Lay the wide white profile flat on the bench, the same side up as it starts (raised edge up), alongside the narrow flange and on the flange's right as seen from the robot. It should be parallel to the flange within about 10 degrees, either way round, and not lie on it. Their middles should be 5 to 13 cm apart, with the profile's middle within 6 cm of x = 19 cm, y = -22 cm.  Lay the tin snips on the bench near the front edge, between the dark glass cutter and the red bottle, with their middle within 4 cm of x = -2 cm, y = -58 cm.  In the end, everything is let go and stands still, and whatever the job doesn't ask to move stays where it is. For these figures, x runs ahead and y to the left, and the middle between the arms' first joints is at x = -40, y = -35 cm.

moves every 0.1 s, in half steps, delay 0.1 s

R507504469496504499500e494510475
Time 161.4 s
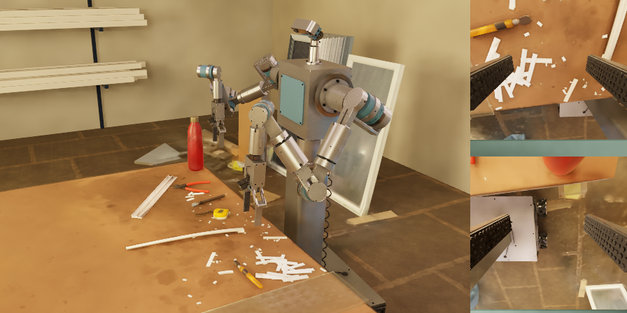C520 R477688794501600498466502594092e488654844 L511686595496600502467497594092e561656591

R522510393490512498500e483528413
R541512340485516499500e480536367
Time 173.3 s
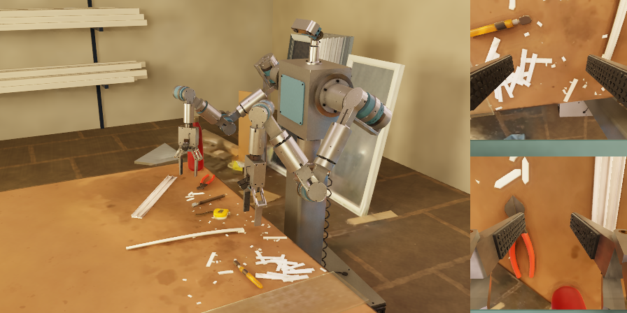C520 R437702735496599487405500532062e488658786 L511686595496600502467497594092e561656591

R369496474483504505500e483452447
R395510479488498504500e485452452
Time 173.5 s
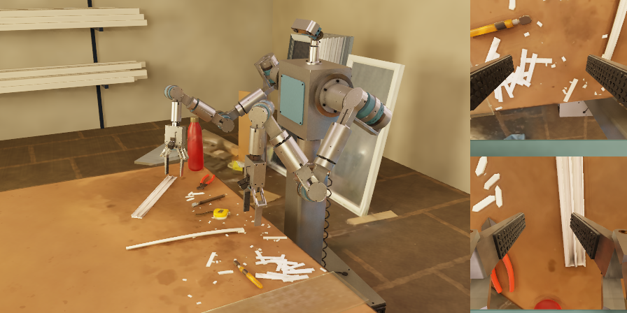C520 R423702733494598481406500533062e486653781 L511686595496600502467497594092e561656591

R423520476493494502500e488454457
R449524475496490501500e490458464
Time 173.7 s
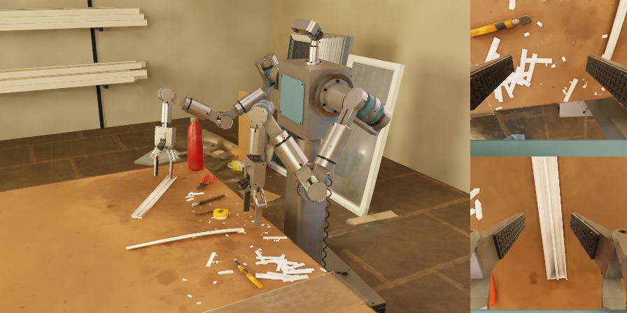C520 R414704730493597478405500531062e485649776 L511686595496600502467497594092e561656591

R470520476498488499500e493466472
R485514484498492499500e495478483
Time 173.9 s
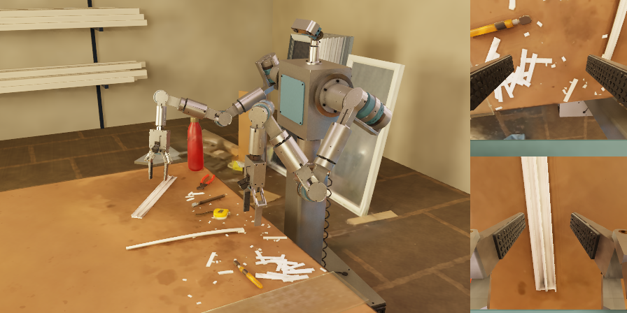C520 R411707728495597477404501526062e484645773 L511686595496600502467497594092e561656591

R495504492e498492493
hold
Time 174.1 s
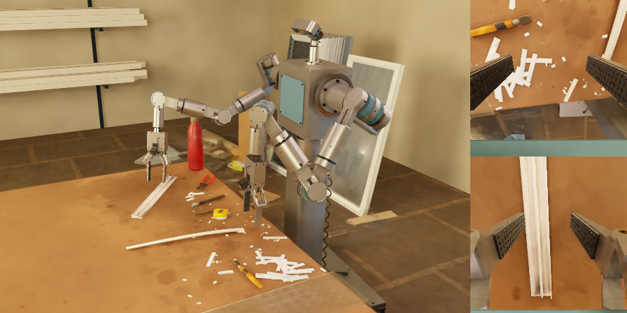C520 R410707727495597476403501525062e484644772 L511686595496600502467497594092e561656591

hold
hold
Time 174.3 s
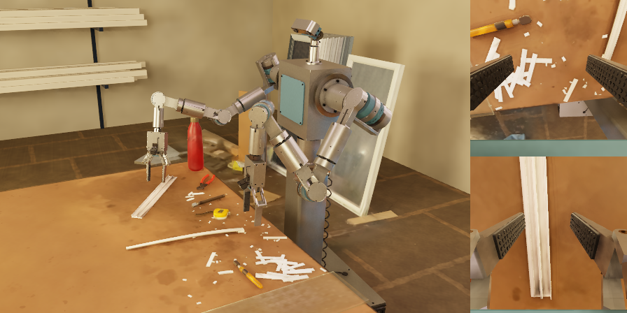C520 R410707727495597476403501525062e484644772 L511686595496600502467497594092e561656591

hold
R500508500500496500460
R502516501500492500460
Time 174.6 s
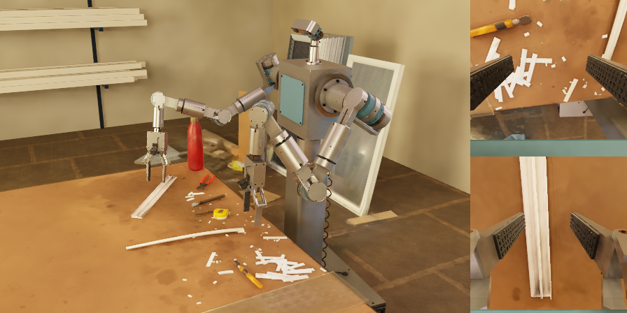C520 R410707727495597476403501524052e484644772 L511686595496600502467497594092e561656591

R502520501500494500460
R500520500500498500480
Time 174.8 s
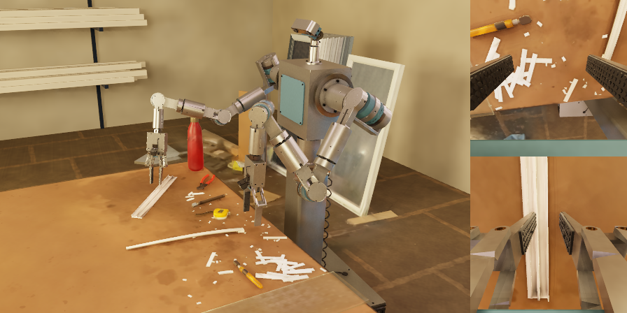C520 R410709727495597476402500521016e484644773 L511686595496600502467497594092e561656591

R500520500
R500520500
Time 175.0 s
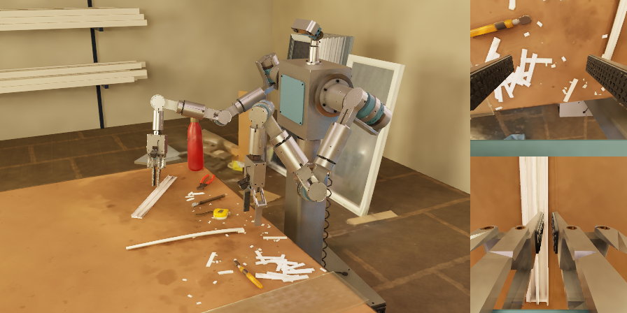C520 R410711727495597476402500521011e484645773 L511686595496600502467497594092e561656591

R500516500
R499512502
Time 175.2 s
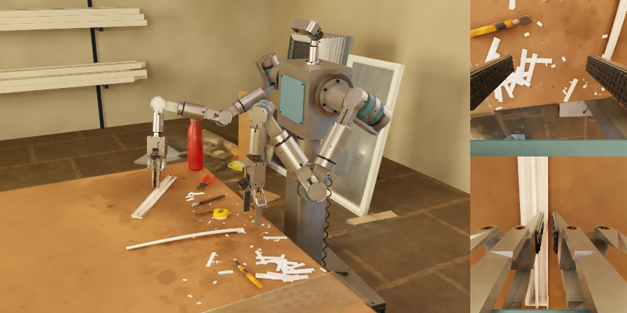C520 R410713727495597477402500521011e484646773 L511686595496600502467497594092e561656591

R500508500
hold
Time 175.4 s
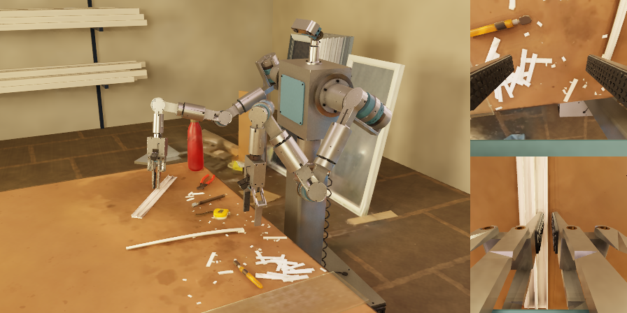C520 R410714727495597477402500521011e485646773 L511686595496600502467497594092e561656591

R500500500500500500488
R500500500500500500488
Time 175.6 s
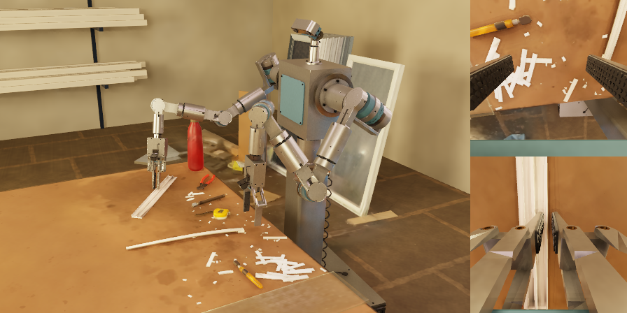C520 R410714727495597477402500521004e485646773 L511686595496600502467497594092e561656591

hold
hold
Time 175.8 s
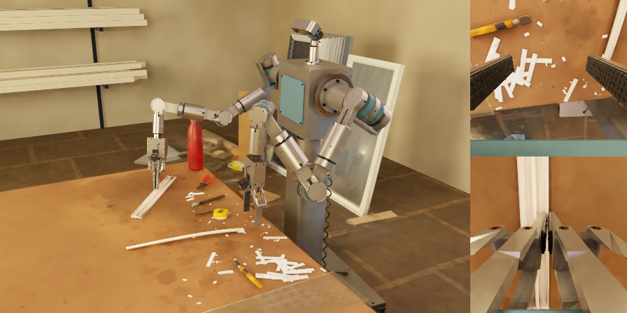C520 R410714727495597477402500521002e485646773 L511686595496600502467497594092e561656591

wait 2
R500488500
R499476502
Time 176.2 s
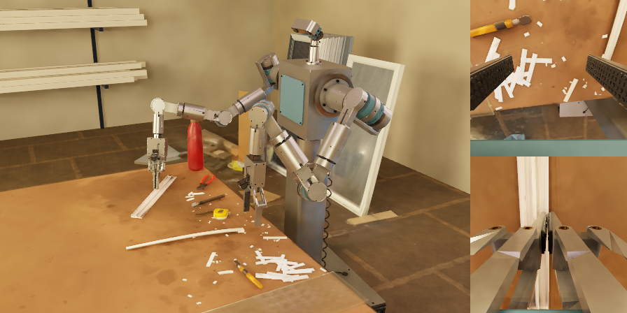C520 R410714727496597477402501521002e484646773 L511686595496600502467497594092e561656591

R500472500
R500472500
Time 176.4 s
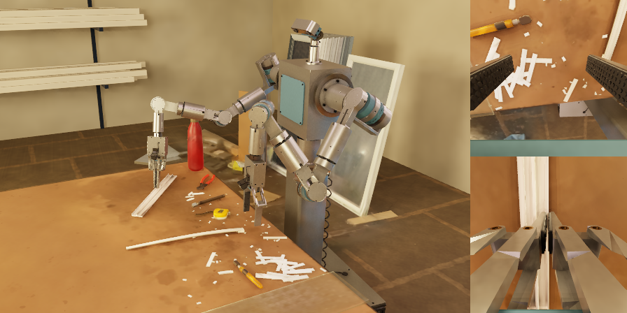C520 R410711727496597476402501521002e484645773 L511686595496600502467497594092e561656591

R500474500
R500474500
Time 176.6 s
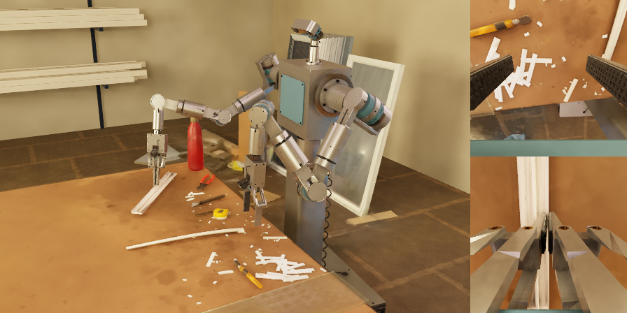C520 R410708727496597476402501521002e483644773 L511686595496600502467497594092e561656591

R498472499
R498472499
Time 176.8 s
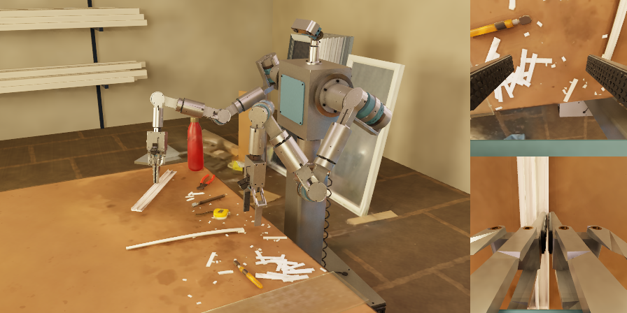C520 R410705727496597476402501521002e483643773 L511686595496600502467497594092e561656591

R498472499
R500474500
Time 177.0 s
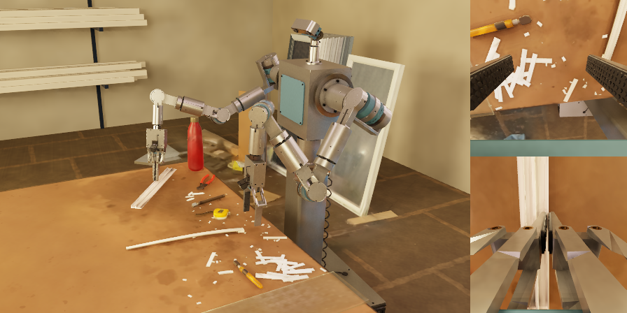C520 R410703727496597476402501521002e482642772 L511686595496600502467497594092e561656591

R500486500
hold
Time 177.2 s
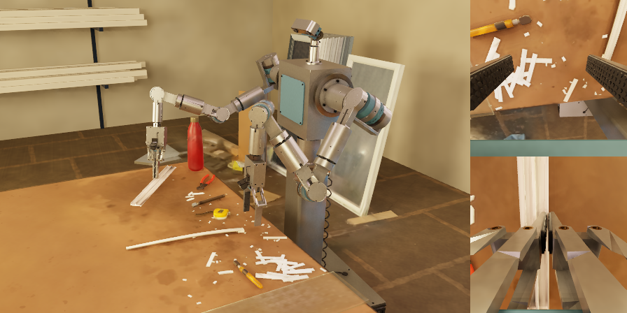C520 R410701727496597476402501521002e482641772 L511686595496600502467497594092e561656591

hold
hold
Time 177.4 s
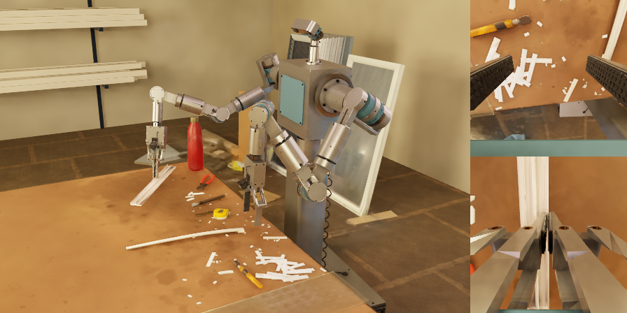C520 R410701727496597476402501521002e482641772 L511686595496600502467497594092e561656591

R501498498e501498498
R502498490500504500498e501500496
R502496477500506500498e502500494
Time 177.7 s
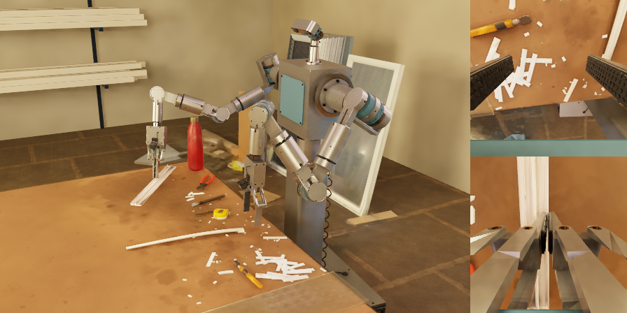C520 R410701727496597477403501523002e482641772 L511686595496600502467497594092e561656591

R503494467499508502498e503500492
R507492458497512501498e508502490
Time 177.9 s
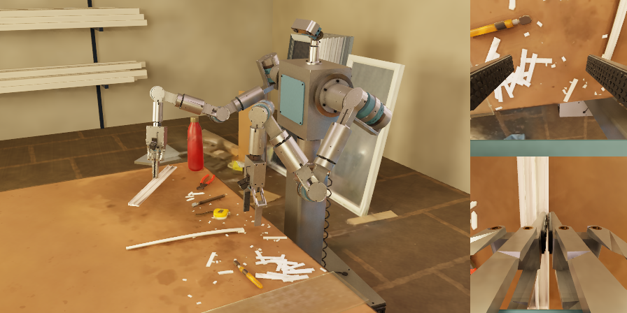C520 R410700723494597477403501526002e482641771 L511686595496600502467497594092e561656591

R510492450497514501498e509500486
R513490441497516501498e510500484
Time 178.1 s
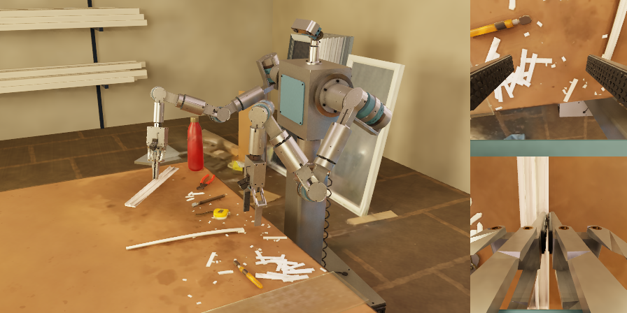C520 R411699718493597476405501532002e483641770 L511686595496600502467497594092e561656591

R518488434495516502498e510500484
R520488428495518502498e511500483
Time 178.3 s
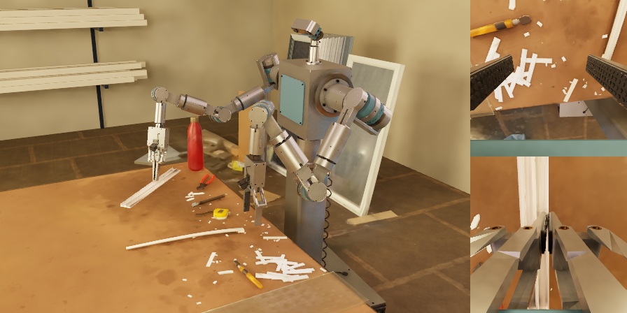C520 R413698712491596475407501538002e484641768 L511686595496600502467497594092e561656591

R526490422494520500498e511498483
R532490418494520500498e511496481
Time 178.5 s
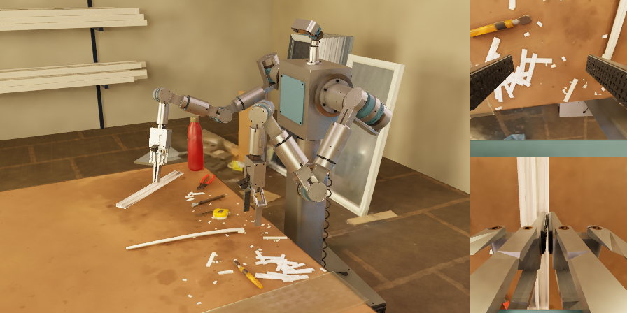C520 R415697704488596474411502546002e485641766 L511686595496600502467497594092e561656591

R536490417494522500498e511498481
R541492415492524497498e511498481
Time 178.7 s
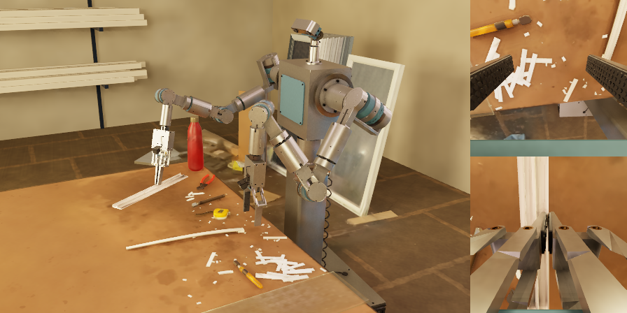C520 R419696695486595473416503554002e486641764 L511686595496600502467497594092e561656591

R548494415491524497498e514498479
R552496417491522497498e514498479
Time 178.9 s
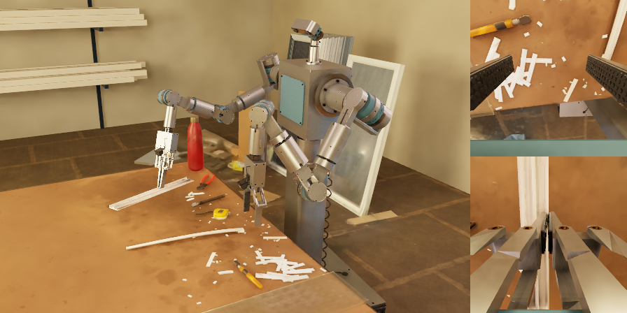C520 R424696686485595471422506562002e488641762 L511686595496600502467497594092e561656591

R555500420491522495498e513496481
R558502423492524493498e511496481
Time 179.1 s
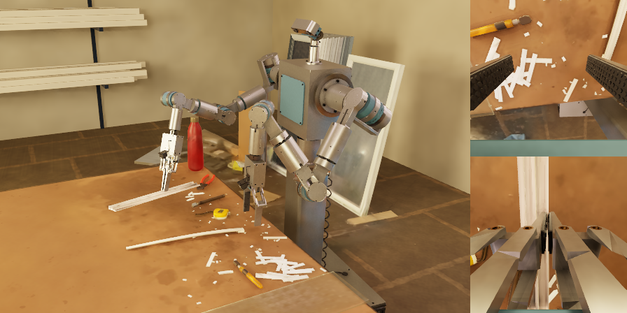C520 R428696680484594470426509567002e489641761 L511686595496600502467497594092e561656591

R563504427492524493498e513498481
R563504431492524493498e512500483
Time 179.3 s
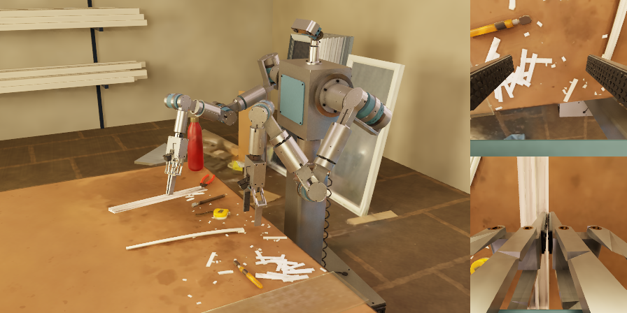C520 R436696670484593468435514575002e490640758 L511686595496600502467497594092e561656591

R564508436492524493498e512500485
R564510442493522491498e511500487
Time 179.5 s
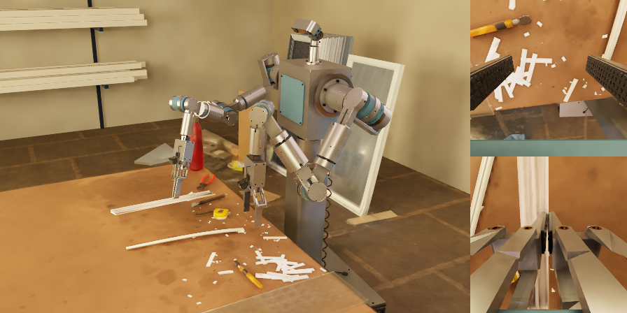C520 R441697665483593467442517579002e491640757 L511686595496600502467497594092e561656591

R561512448493520491498e511500487
R558512453493522491498e510500489
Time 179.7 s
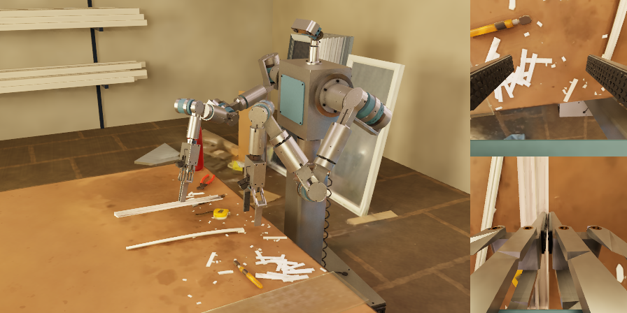C520 R447698659484593466450522584002e492640756 L511686595496600502467497594092e561656591

R555514460495520492498e510500489
R550514467496518492498e508498490
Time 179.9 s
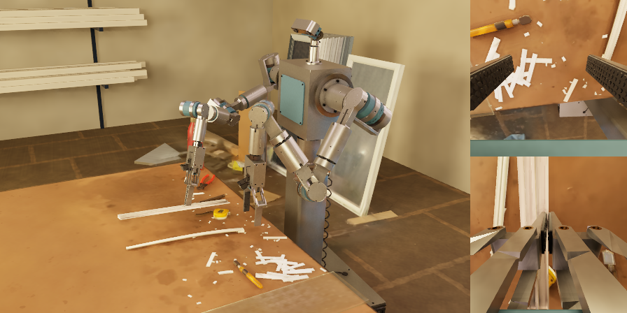C520 R453699654484592465458525587002e494640754 L511686595496600502467497594092e561656591

R546514472496516492498e507498492
R540512476496514494498e506500494
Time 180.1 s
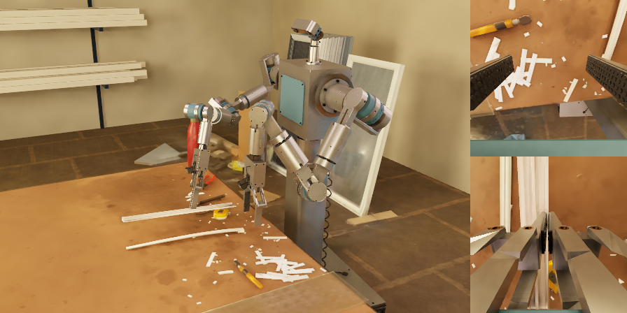C520 R460701650485592465467528590002e494640753 L511686595496600502467497594092e561656591

R533510480496512494498e506500494
R526508486498510495498e505498493
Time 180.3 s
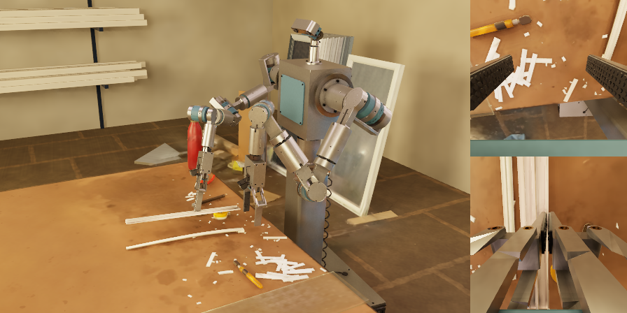C520 R463703648485592465472530591002e495640753 L511686595496600502467497594092e561656591

R519506490499506497498e504498495
R511504493e501498496
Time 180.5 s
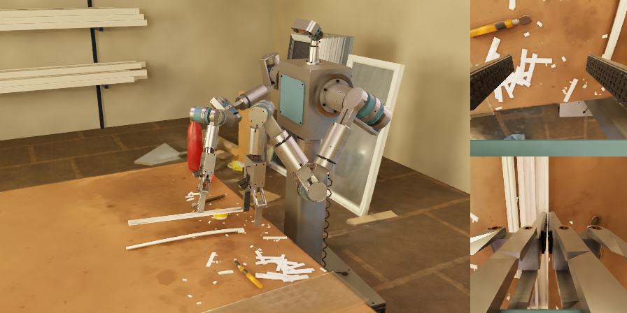C520 R465703647485592464475531592002e495640752 L511686595496600502467497594092e561656591

R503502497e501498498
hold
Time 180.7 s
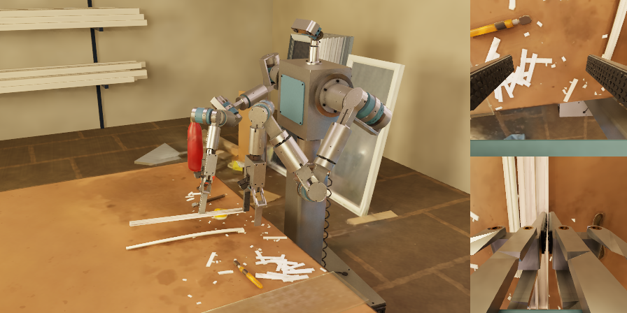C520 R466704647485592464475531592002e496640752 L511686595496600502467497594092e561656591

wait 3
R499508496498502499498
R496520492
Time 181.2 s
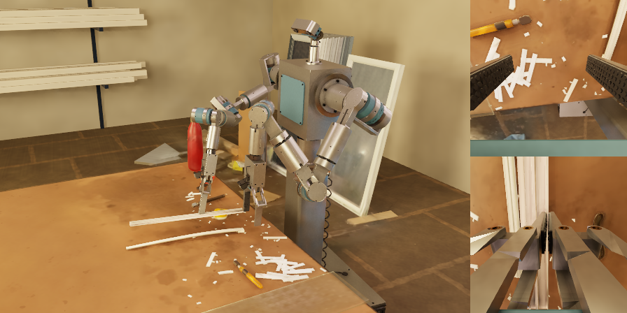C520 R465704647485592464475532591002e496640752 L511686595496600502467497594092e561656591

R498526495
R501526498
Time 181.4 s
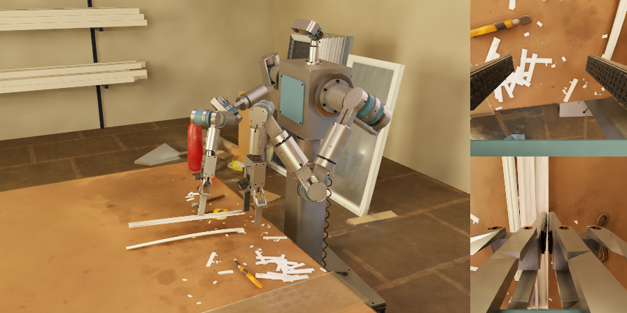C520 R465706646485592463476532591002e496640752 L511686595496600502467497594092e561656591

R500526500
R500524500e517518500
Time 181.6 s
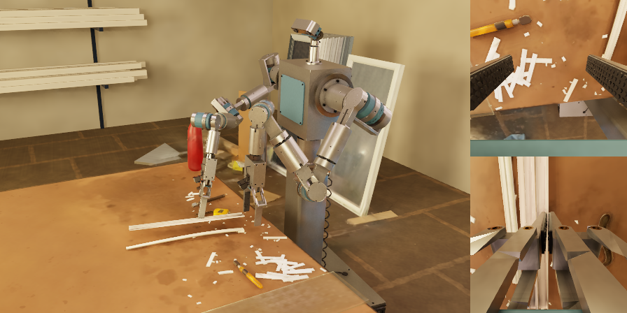C520 R465708645485592463476533591002e497641752 L511686595496600502467497594092e561656591

R500522500e520516499
R503514499
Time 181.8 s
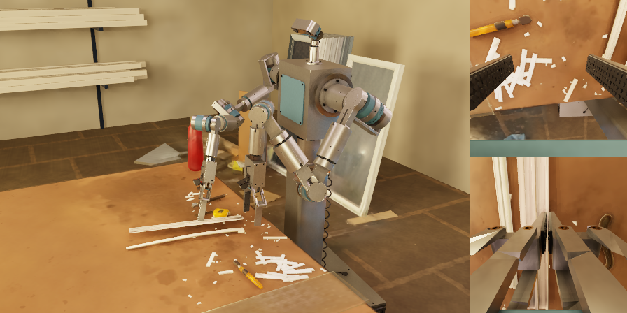C520 R465712646485592464476532591002e499643752 L511686595496600502467497594092e561656591

R500508500
R500508500
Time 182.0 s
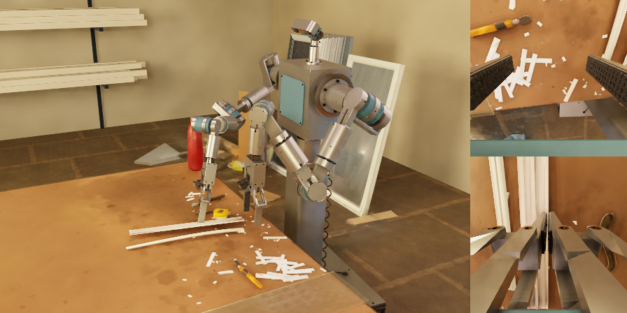C520 R465712646485592464476532591002e499643752 L511686595496600502467497594092e561656591

R502506501498500499514
R500502500498500499511
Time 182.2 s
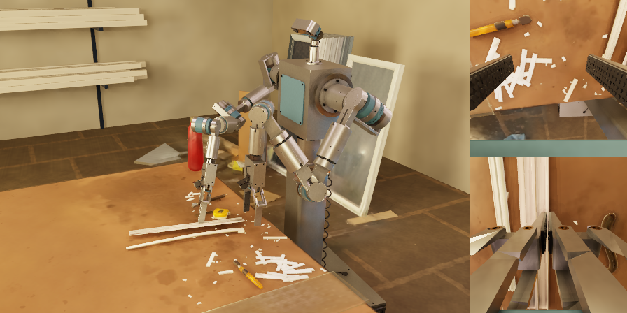C520 R465713646485592463476532591002e499644752 L511686595496600502467497594092e561656591

R500500500500500500509
hold
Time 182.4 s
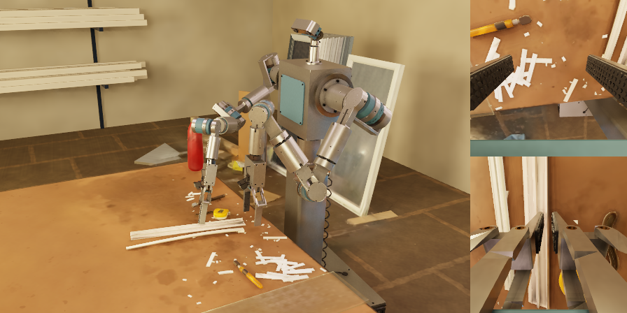C520 R466713645485592463476533591011e500644752 L511686595496600502467497594092e561656591

hold
hold
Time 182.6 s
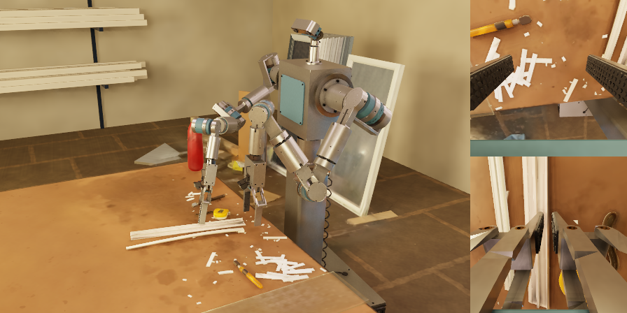C520 R466713645485592463476533591011e500644752 L511686595496600502467497594092e561656591

R500490500
R500478500
R501474504500500500538
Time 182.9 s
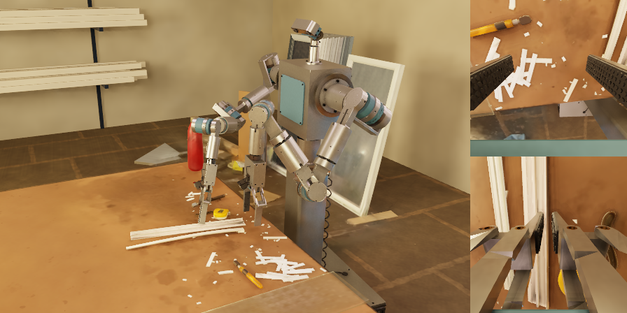C520 R465712646485592463475532591011e499644752 L511686595496600502467497594092e561656591

R502472505500500500538
R502474507500500500527e505500498
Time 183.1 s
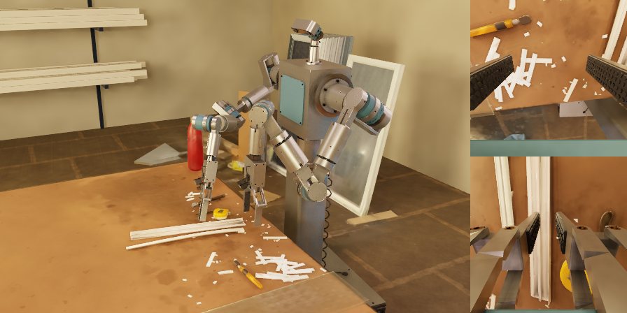C520 R466709646485592463475532591041e499643752 L511686595496600502467497594092e561656591

R502476507500500500508e508502496
R502490505
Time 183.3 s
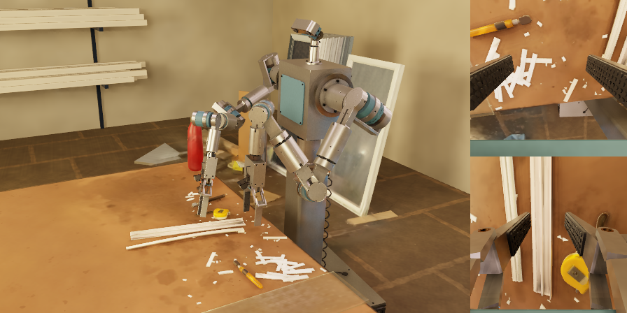C520 R466706647485592463476533591048e499643752 L511686595496600502467497594092e561656591

hold
hold
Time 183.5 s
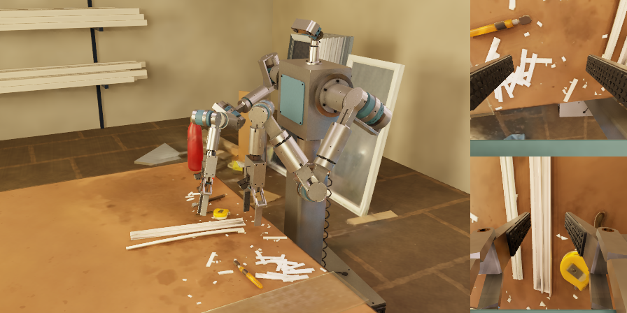C520 R466705647485592463476533591048e499643752 L511686595496600502467497594092e561656591

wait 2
R502496507e497500501
R504484529504500495500e490502511
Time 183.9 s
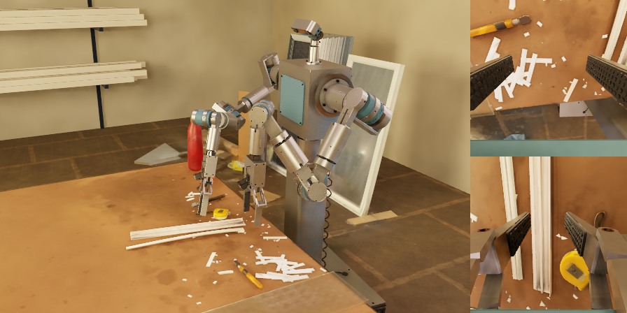C520 R466705647485592463475533591048e499644753 L511686595496600502467497594092e561656591

R510472559507500492500e479506522
R514462586510498491500e473512535
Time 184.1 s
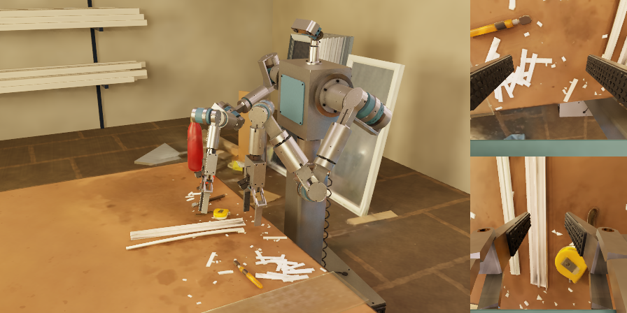C520 R467703652487593465476531592048e498644754 L511686595496600502467497594092e561656591

R515460605513496492500e470514540
R514462614513498494500e470514542
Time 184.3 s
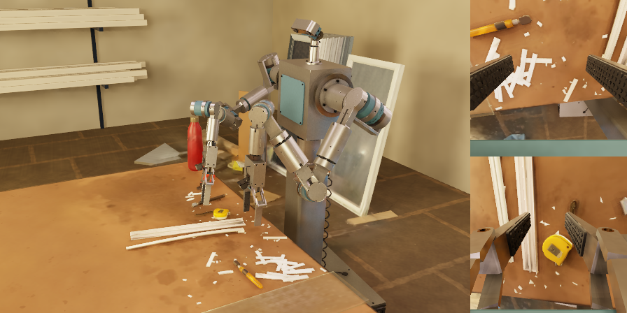C520 R469698664491595470476527593048e494646759 L511686595496600502467497594092e561656591

R515466612512498496500e472514541
R511476593511498498500e480510533
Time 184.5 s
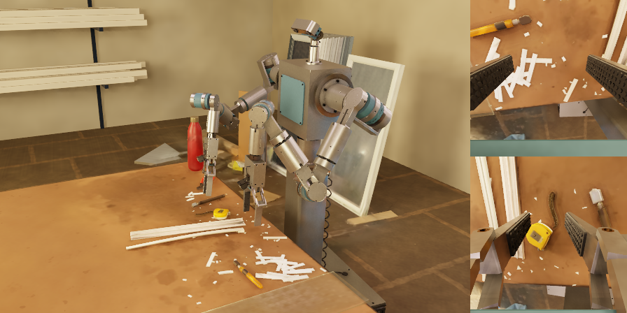C520 R471694676493596474475523594048e491647763 L511686595496600502467497594092e561656591

R506486560509498499500e487504519
R502494524e495502507
